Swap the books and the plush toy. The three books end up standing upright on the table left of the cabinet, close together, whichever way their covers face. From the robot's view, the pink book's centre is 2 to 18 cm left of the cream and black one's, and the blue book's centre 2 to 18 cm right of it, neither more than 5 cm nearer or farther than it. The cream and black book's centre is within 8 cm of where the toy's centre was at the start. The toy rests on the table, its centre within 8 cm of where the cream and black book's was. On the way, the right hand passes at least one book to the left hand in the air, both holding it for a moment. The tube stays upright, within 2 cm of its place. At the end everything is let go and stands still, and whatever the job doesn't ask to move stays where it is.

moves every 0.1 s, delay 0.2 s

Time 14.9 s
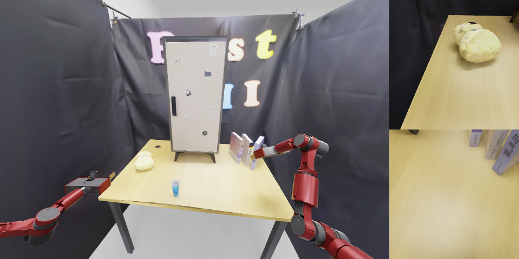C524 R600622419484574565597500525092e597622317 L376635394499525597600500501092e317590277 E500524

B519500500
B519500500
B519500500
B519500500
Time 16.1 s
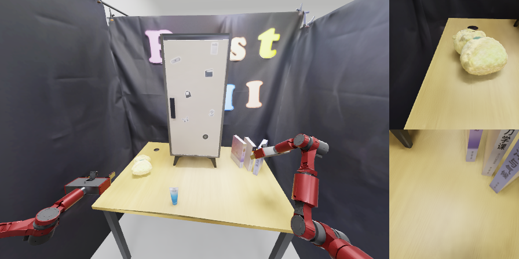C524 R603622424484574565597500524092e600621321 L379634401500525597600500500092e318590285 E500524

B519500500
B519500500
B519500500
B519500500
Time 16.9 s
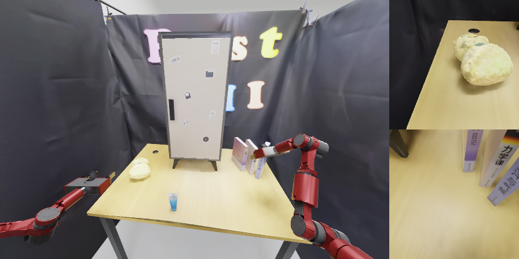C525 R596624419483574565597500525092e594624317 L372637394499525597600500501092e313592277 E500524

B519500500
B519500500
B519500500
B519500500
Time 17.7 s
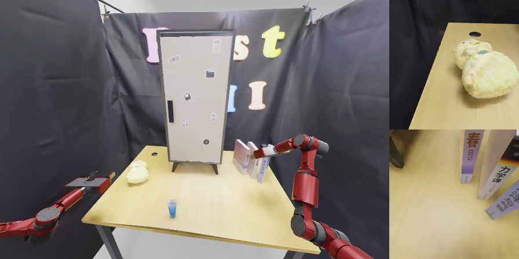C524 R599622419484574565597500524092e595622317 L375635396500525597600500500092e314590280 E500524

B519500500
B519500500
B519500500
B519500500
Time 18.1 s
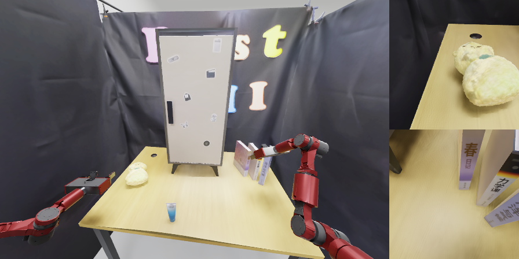C524 R599621420484574565597500525092e597621317 L375633395499525597600500500092e316589279 E500524

B519500500
B519500500
B519500500
B519500500
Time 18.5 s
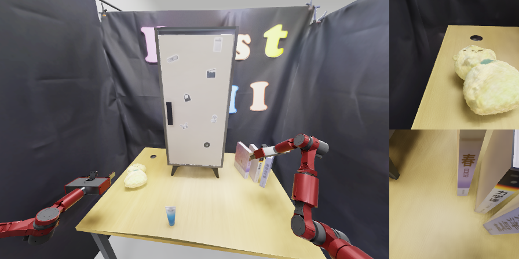C524 R598626417484574565597500525092e596625314 L374638392499525597600500501092e315594276 E500524

B519500500
B519500500
B519500500
B519500500
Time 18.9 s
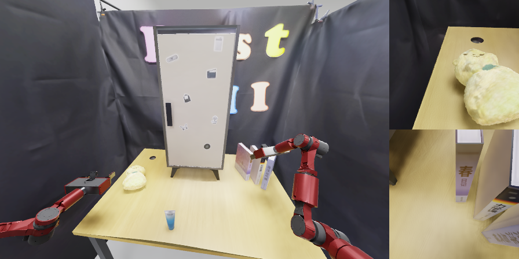C524 R598621421484574565597500524092e595621318 L374634397500525597600500500092e314589282 E500524

B519500500
B519500500
B519500500
B519500500
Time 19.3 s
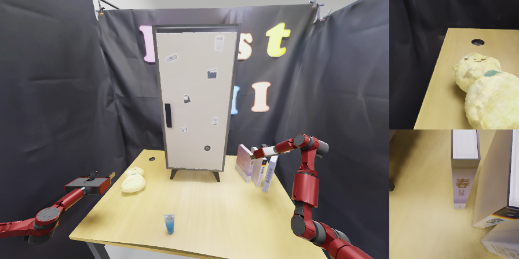C524 R600623421484574565597500524092e597623318 L376636397500525597600500500092e316591281 E500524

B519500500
B519500500
B519500500
B519500500
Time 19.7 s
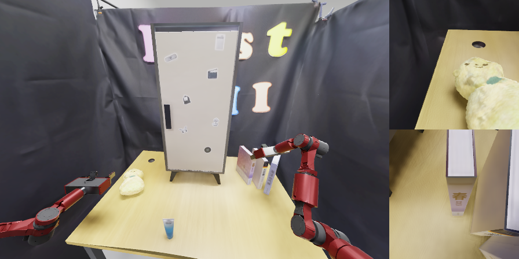C524 R599623418485574565597500523092e595623315 L374635396501525597600500499092e313591281 E500524

B519500500
B519500500
B519500500
B519500500
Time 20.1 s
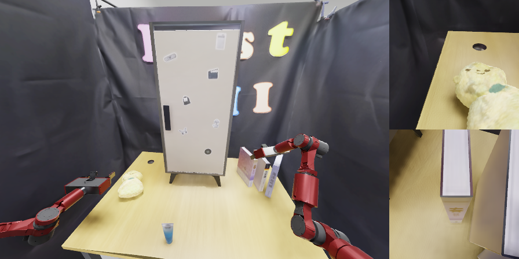C523 R601614421485574566597500523092e597614318 L377627400501525597600500499092e315582285 E500524

B514500500
B509500500
hold
hold
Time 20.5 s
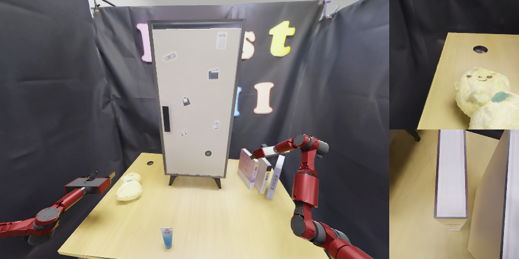C524 R598621424483574565597500525092e596620321 L375633398499525597600500501092e316589281 E500524

hold
hold
L498498503500499500500e501501502
L494496510500495500500e505507506
L490495519500491500500e511516511
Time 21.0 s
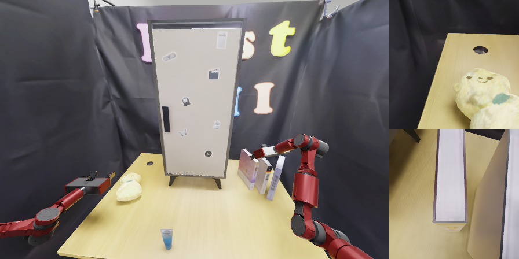C524 R598621422484574565597500524092e595621319 L375634398500526597600500500092e315591283 E500524

L487495526499488499500e517522516
L485497528497485498500e522527520
L486502527494484497500e528529523
L492510523490484496500e533530526
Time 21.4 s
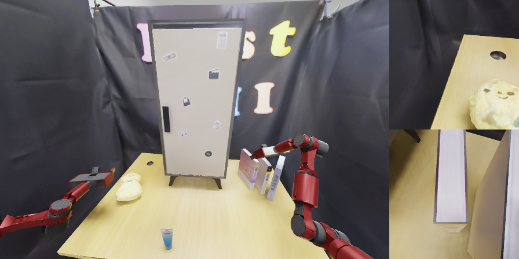C524 R598621422484574565597500524092e595621319 L368633408483528594598501518092e322599289 E500524

L500518517486485495500e539529528
L511525510482488493500e543527528
L522529504479492491500e544523527
L534531498478496490500e545519525
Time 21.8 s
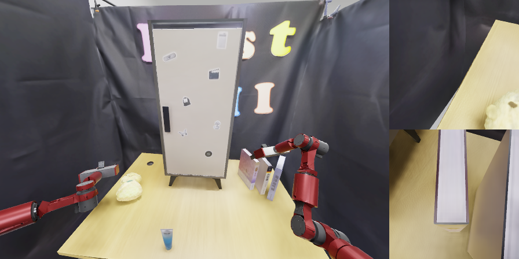C524 R598621422484574565597500524092e595621319 L367641416465548580592502539092e337611300 E500524

L542529492478500489500e543515522
L546524489479503489500e540511519
L545518488483505491500e534507516
L537512490488505493500e526504511
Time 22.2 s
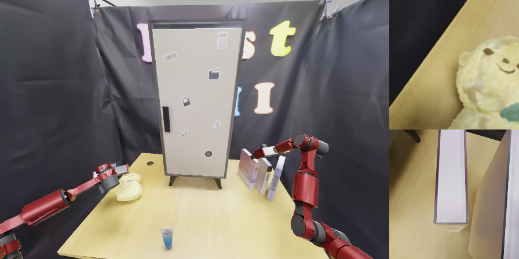C524 R598621422484574565597500524092e595621319 L383654413473576559592502540092e354618310 E500524

L522506494493503496500e516502507
L509501498497501498500e507500503
hold
hold
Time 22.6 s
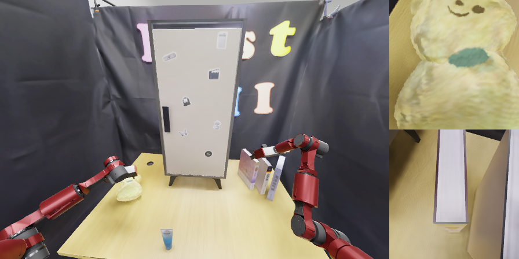C524 R599621422484574565597500524092e595621319 L393657410481584550593500536092e363620313 E500524

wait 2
L502504497
L504508494
L504510493
L503510494
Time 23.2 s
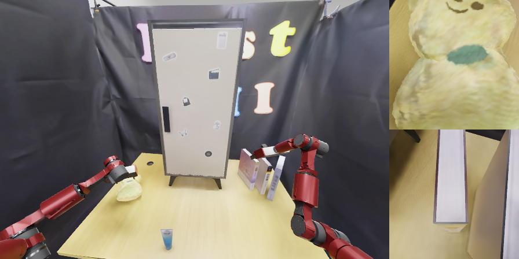C524 R598621422484574565597500524092e595621319 L393658409481585550593500536092e363621313 E500524

L503511496
L502512498
L501512500
L501511501
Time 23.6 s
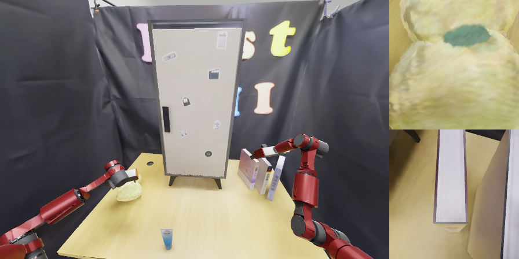C524 R598621422484574565597500524092e595621319 L395663407481585550593500536092e363623311 E500524

L500511502
L499512503
L499511504
L499510505
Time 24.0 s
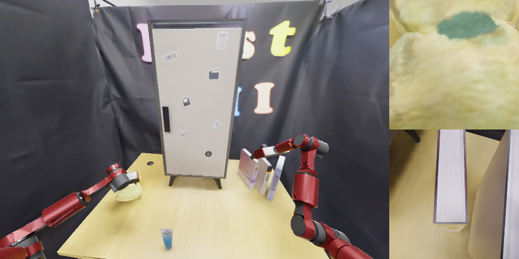C524 R598621422484574565597500524092e595621319 L394668408481585550593500536092e364625310 E500524

L499505503
L500500501500501500460
L500500500500501500460
L499500500500500500460
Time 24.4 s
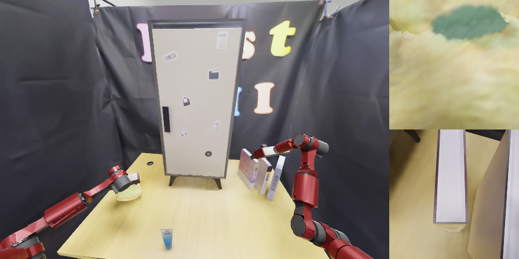C524 R598621422484574565597500524092e595621319 L394670410481584550594500535068e365625310 E500524

L500500500500500500460
L500500500500500500464
L499500500500500500472
L500500500500500500472
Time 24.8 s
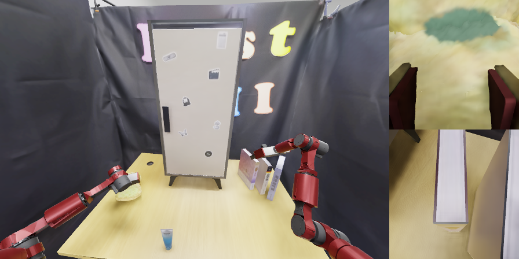C524 R598621422484574565597500524092e595621319 L395671410481584550594500535029e365626310 E500524

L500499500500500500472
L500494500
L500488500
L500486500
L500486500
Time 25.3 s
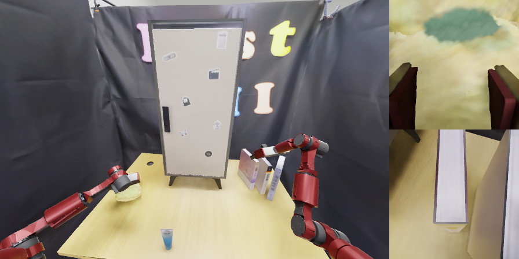C524 R598621422484574565597500524092e595621319 L395670409482585550594500535029e364625310 E500524

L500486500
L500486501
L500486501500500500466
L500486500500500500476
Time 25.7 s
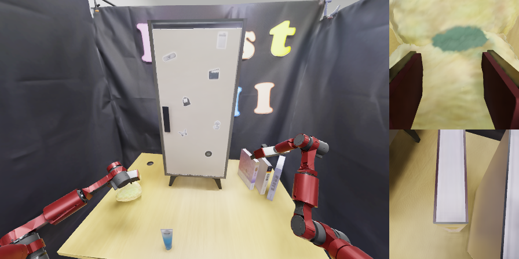C524 R598621422484574565597500524092e595621319 L395663410481584550594500534025e364623312 E500524

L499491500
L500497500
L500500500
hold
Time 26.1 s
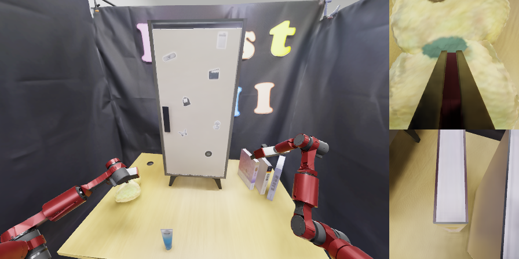C524 R598621422484574565597500524092e595621319 L395660409481585550594500535000e364621313 E500524

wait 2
L500498500500500500540
L500497500500500500540
L500497500500500500540
L500496500500500500540
L501496500500500500535
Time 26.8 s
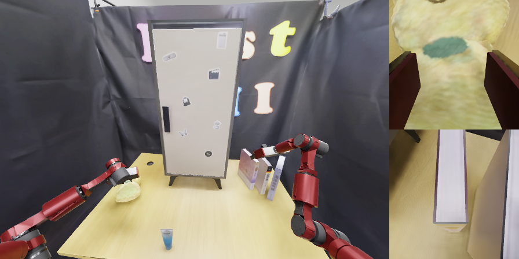C524 R598621422484574565597500524092e595621319 L395660409481585550594500535049e364621313 E500524

L500496500500500500515
L500496500
L500496500
L500496500
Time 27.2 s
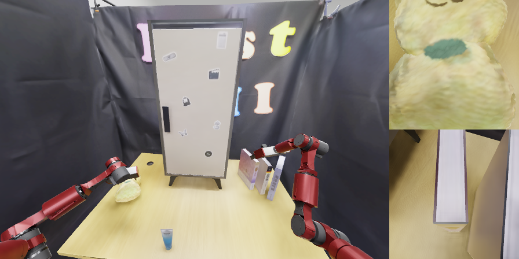C524 R598621422484574565597500524092e595621319 L395658409481585550594500535092e364621313 E500524

L500497500
L500498500
hold
hold
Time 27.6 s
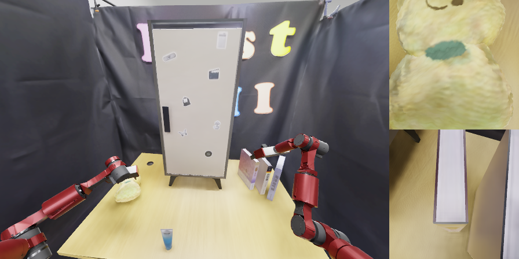C524 R599621422484574565597500524092e595621319 L395657409481585550594500535092e364621313 E500524

hold
L499504497
L499508494
L498511494
L498511495
L499506497
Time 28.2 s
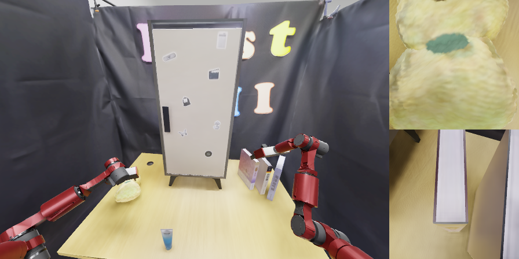C524 R599621422484574565597500524092e595621319 L395660408482585550594500534092e363622312 E500524

L499506498
L498508499
L498508499
L499507499
